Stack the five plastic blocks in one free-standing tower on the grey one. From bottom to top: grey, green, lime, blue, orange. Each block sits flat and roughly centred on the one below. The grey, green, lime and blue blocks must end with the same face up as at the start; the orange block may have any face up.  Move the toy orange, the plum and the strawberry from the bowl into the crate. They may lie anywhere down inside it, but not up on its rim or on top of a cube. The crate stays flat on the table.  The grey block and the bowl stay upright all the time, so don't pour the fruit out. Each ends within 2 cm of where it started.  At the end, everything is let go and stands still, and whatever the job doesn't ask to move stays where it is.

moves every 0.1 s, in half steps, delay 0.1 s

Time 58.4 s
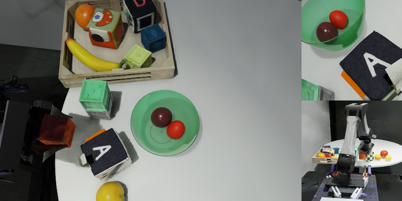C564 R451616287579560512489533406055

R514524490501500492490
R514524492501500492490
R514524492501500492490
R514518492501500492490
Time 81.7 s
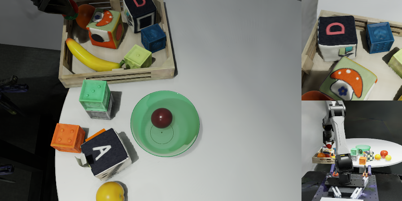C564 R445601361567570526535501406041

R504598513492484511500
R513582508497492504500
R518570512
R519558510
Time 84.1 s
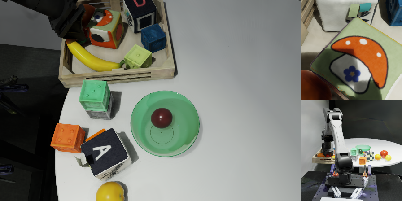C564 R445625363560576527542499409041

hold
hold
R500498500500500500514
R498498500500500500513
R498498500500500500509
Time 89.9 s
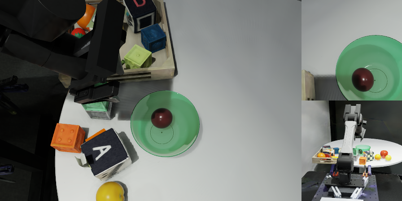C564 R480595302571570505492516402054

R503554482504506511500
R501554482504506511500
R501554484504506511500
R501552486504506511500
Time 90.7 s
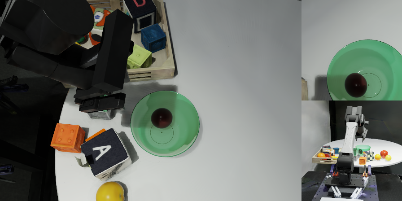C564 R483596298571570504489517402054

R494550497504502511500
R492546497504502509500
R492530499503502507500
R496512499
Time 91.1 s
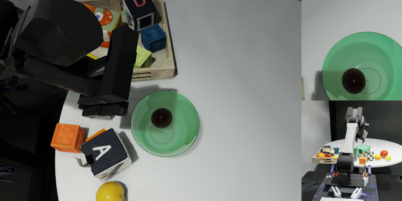C564 R482601298569573504488518402054

hold
R498502502
hold
hold
hold
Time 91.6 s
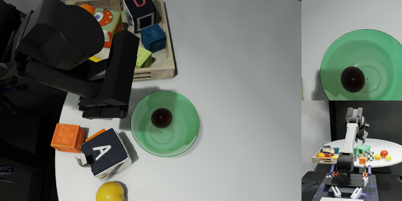C564 R482602298568573504487518403054

hold
R502496500
R502494500
R502496500
R502494500
R502494500
R502494500
R502494500
R502494500
R504492501
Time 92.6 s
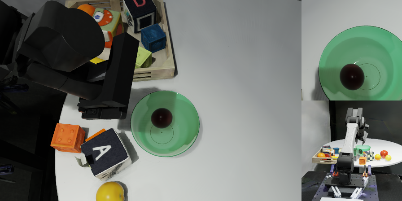C564 R481603298567574504487518403054

R504492501
R504492501
R523512510502498498460
R543534520504496499460
R541532518504496499466
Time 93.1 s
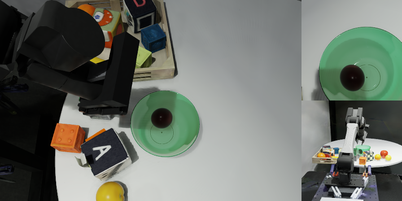C564 R483603298568573505487518403030

R541560518505498505488
R535574519507498507508
R541574520507496505500
R525570519506496509500
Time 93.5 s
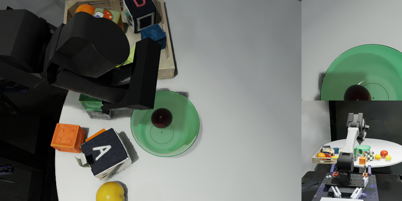C564 R492607299571570507489521403003

R512564514504498511500
R504556513502498509500
R500552512502498509500
R500548512502498509500
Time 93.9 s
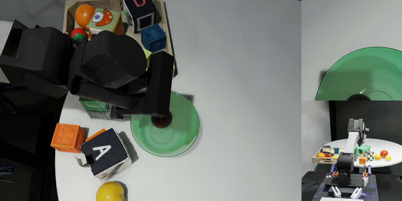C564 R496614300571570508490522403003

R502548511503500507500
R498548510502500509500
R496548509502500509500
R498546510501498508500
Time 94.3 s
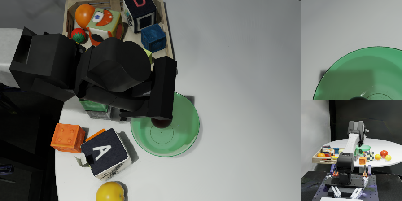C564 R498617300571569508490522403003

R494544511501498508500
R492538511501498508500
R488534510501498508500
R488534508501498508500
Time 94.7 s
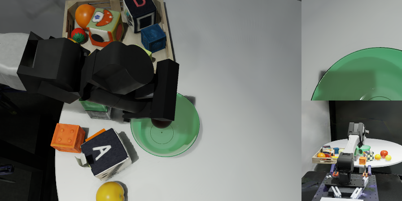C564 R499618300572569508490522403003

R488534508501500508500
R488532508501500508500
R488532508501500508500
R489530506501500508500
R492522501501500506500
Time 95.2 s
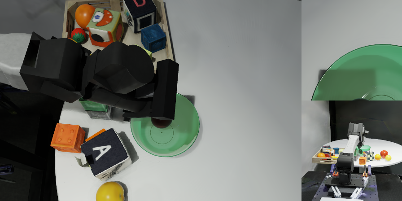C564 R498620301571570509490522403003

R494510497
R501496496
R503492496
R505490497
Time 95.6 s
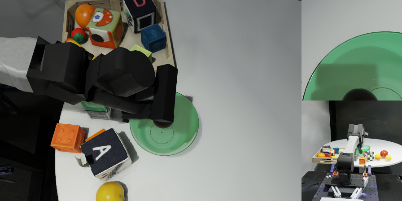C564 R497624302568572509490522403003

R504490499
R504492499
R502496500
R502496500
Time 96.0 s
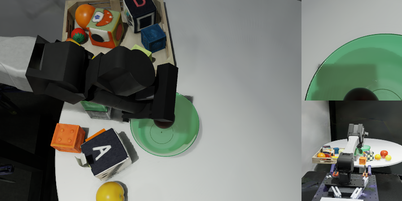C564 R497623302569572509490522403003

R502496500
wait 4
R502496500
hold
hold
hold
R509494496501500494500
R516492489502500490500
R518498489502500490500
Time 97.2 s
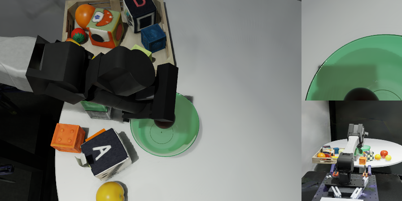C564 R498623302569572509490523403003

R519498487502500490500
R519504485502502490500
R517510485501502492500
R517508485501500492500
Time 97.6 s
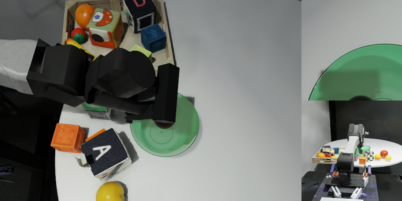C564 R500622301573568510491524403003

R517506485501500492500
R515492486501500492500
R512476488499502492500
R512468490499502492500
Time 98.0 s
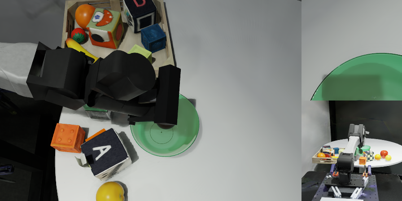C564 R502621300575566511492525403003

R512458492500500490500
R514434490498500487500
R516410491499500484500
R522366490499504473500
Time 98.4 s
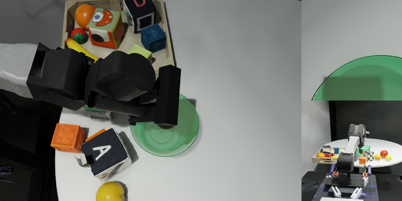C564 R502620300575565511492525404003

R529324487500506465500
R529342487500506467500
R508356481504512466500
R476388475507518473500
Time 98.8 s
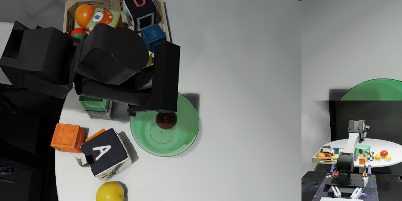C564 R505604300582557510494527404003

R442438471508520487500
R445456467508520489500
R451468467506518491500
R461474470503516492500
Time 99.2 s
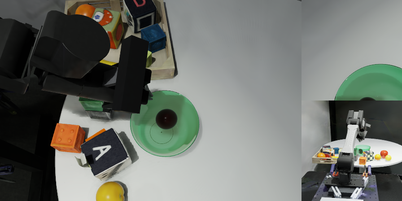C564 R493601299582556508487531406004

R468476474503514492500
R476474477501512492500
R477470480501512492500
R483468481499510492500
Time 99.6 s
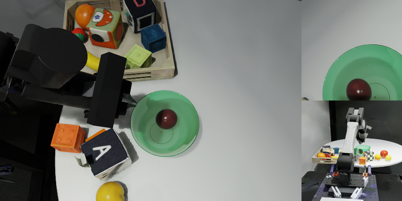C564 R486604297581559506482534408004

R488466479499510492500
R491466480499508492500
R491468480498508491500
R490470480497508493500
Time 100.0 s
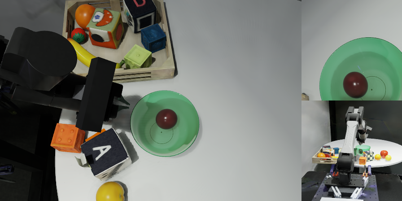C564 R483605296581559505480535408004

R489472482497508493500
R493470482499508494500
R497468483497506493500
R501466482498506491500
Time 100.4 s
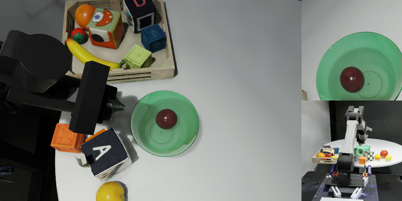C564 R480606296580560504478535409004

R503466482498506491500
R503466484498506491500
R505466485497506493500
R503466484497506493500
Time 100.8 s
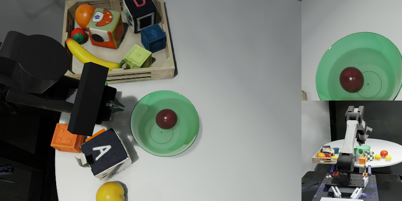C564 R480605296580559504478535409004

R503468486497504493500
R502478490
R501494496
R498508500
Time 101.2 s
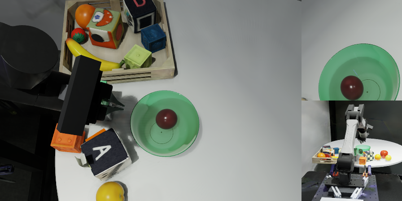C564 R481600294583556501477535409004

R496514501
R498512502
R500510502
R500510502
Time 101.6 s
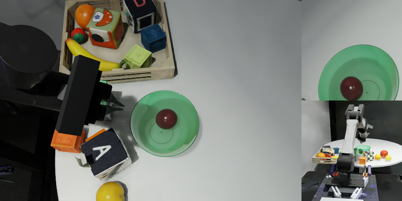C564 R481600293583556501477535409004

R500510502
R500510502
R500510502
R500510502
R500510502
R500508502
R500508502
R500508502
R500508502
R500504502
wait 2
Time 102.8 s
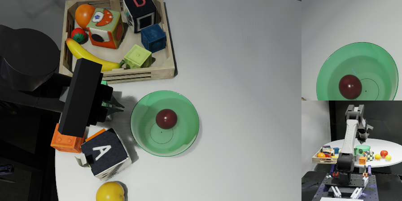C564 R481602293582557501477535409004

hold
R524516500502498502540
R549532501503494507540
R544532502503494507539
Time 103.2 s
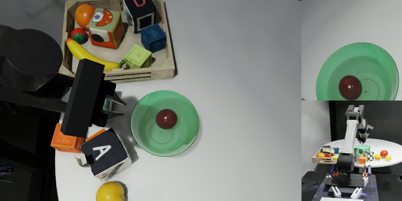C564 R483602293582557501477535409028

R542542504504494509518
R542544504504492509506
R563542500505492507500
R563546500505492507500
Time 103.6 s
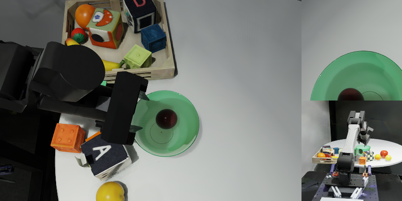C564 R493608293581559503478535409056

R555552500507492507500
R538546505505492507500
R523538508505492505500
R510530510504494503500
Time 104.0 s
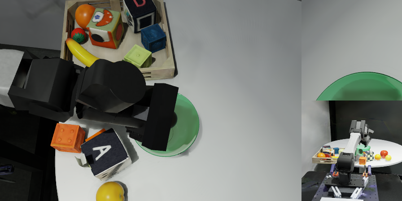C564 R504615294581558506480537409056

R510524512
R510522514500496498500
R509526516
R503530515
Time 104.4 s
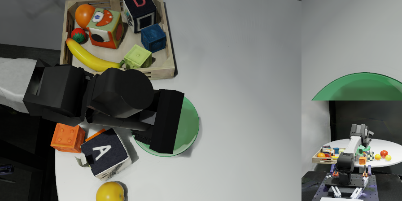C564 R506619294581559507481538409056

R505530517
R507526518
R507526516
R504530513
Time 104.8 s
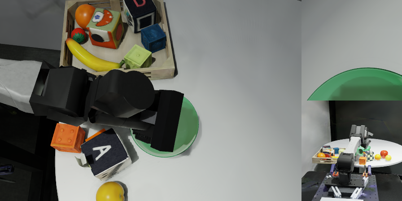C564 R506621296580559508482538409056

R502534513
R502534511
R502530509
R501526506
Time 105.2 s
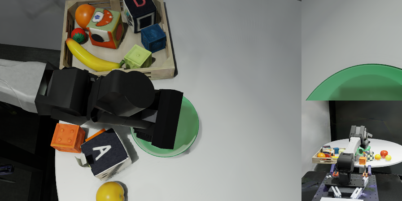C564 R506624297581559509483538409056

R501520506
R501514504
R501514504
R501514504
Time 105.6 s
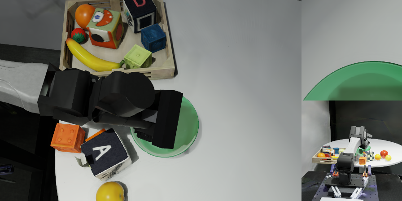C564 R507625298581558509483538409056

R499512504
R499512504
R497510504
R500506502
